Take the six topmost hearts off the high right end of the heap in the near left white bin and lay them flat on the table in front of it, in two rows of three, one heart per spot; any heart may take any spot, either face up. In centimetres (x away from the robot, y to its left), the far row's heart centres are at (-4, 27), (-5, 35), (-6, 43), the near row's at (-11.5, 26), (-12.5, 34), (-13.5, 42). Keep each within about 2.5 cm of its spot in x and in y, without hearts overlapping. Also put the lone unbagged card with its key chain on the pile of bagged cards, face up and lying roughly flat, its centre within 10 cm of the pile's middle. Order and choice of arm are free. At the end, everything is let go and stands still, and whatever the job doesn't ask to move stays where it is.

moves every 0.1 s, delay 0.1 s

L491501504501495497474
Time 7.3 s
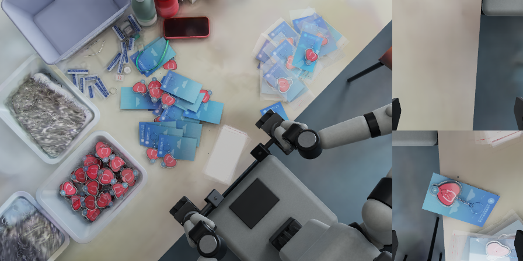C586 R563841271500600500428500570089e638753273 L499838206497600501572503431089e499753129

L482503509501490495474
L463507516505482494485
L456511521508476493500
L446512523510472495500e491522512
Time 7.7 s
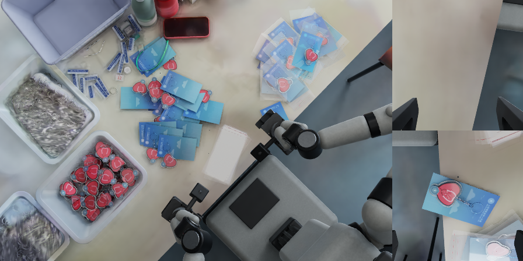C586 R563841271500600500428500570089e638753273 L485838212504600509586501449062e496758132

L447513522511472494500e492525514
L446512523512472495500
L443512522512472497500
L446516521512472498500
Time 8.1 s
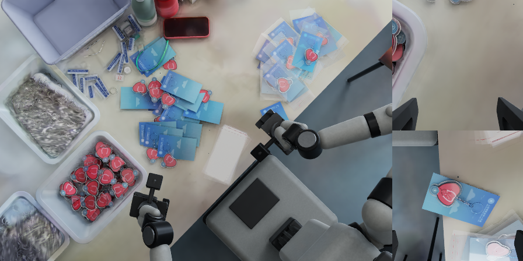C586 R563841271500600500428500570089e638753273 L461841222502596527599502487062e494768137

L447518521512471498500
L446521522512471500500
L446524523512472501500
L458528521509479501500
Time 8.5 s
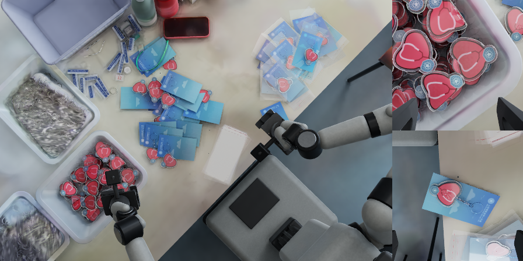C586 R563841271500600500428500570089e638753273 L439846229488591540597502524062e493781145

L469529520507484501500
L482521514504492501500
L492513509502497500500
L497506504
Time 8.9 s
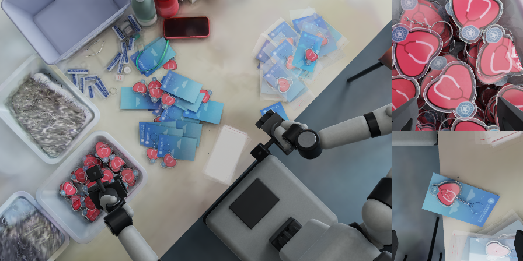C586 R563841271500600500428500570089e638753273 L428855235479587545591500542062e494790156

L498502501
L500498503
L500498503
L500499502
L500499502
L500498502
L500499502
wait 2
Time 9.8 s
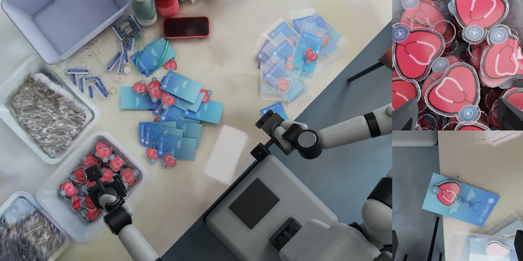C586 R563841271500600500428500570089e638753273 L427857235479587544590500543062e495790157

hold
hold
L497507501
L496514502
L497517502
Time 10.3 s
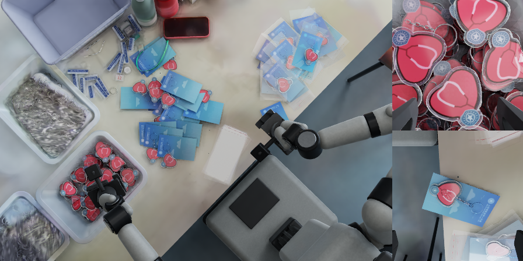C586 R563841271500600500428500570089e638753273 L426858235478587544590501543062e495791159

L499515503
L499510502
L500507502
L500505501
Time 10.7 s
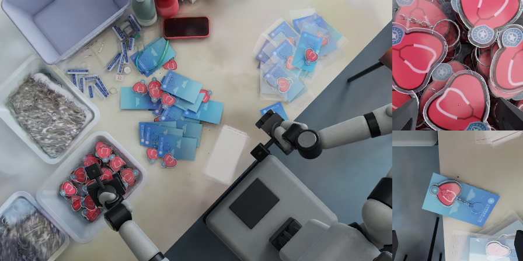C586 R563841271500600500428500570089e638753273 L426863236479587544591500542062e495791162

L500503500
hold
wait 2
L500503499
L500504499
